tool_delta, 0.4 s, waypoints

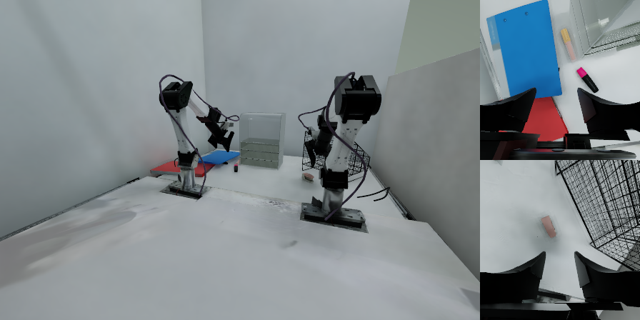R 378 289 888, 6 81 58, 99 -11 6, 62. L -108 273 1158, 38 71 60, 80 8 -60, 90. Camera 399, 0 29 96, 100 0 0

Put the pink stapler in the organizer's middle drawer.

R510486510509483478494
